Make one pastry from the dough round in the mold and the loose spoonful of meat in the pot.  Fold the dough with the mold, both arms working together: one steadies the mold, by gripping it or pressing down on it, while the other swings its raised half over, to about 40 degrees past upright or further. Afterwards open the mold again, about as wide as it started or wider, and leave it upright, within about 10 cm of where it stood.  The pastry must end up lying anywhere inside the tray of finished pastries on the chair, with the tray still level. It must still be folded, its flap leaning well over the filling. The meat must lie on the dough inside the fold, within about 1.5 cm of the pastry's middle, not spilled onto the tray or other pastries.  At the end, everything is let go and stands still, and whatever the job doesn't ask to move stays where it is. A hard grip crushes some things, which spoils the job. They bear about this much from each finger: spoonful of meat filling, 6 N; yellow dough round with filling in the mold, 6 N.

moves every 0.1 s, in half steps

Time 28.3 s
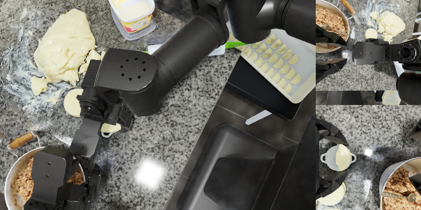C579 R465688270495598480403500525075e543623317 L459655244511589544597500475035e479622149

R500500500500500500495
R500500500500500500495
R500500500500500500495
R500500500500500500495
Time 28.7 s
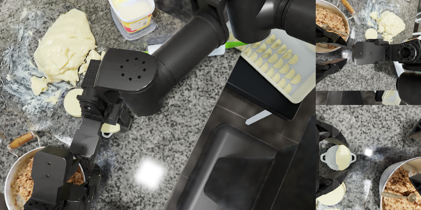C579 R465688270495598480403500525070e543623317 L459655244511589544597500475035e479622149

R500500500500500500495
R500500500500500500495
R500500500500500500495
R500500500500500500508
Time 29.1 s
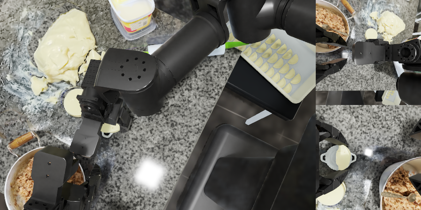C579 R465688270495598480403500525070e543623317 L459655244511589544597500475035e479622149

hold
hold
hold
R502490503
R502480506
